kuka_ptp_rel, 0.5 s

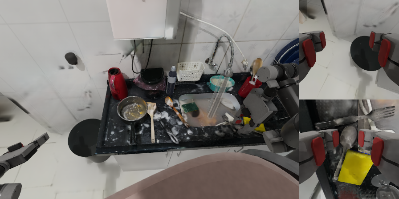R joints -90 58 -70 97 31 -108 100, 225 -678 9, -4 1 -100, 90 -43 -4, 52. L joints -89 -92 108 -90 23 45 -31, 615 425 26, 74 3 -67, 3 -100 0, 106. Torso joints 111. Base. Head -24 52. Camera 71 -30 776, 57 -25 -78, -41 -91 0

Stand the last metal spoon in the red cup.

R: PTP_REL {A1 -0.09, A2 0.11, A3 -0.10, A4 -0.23, A5 -0.15, A6 0.40, A7 -0.02}
R: GRIP(45.2)
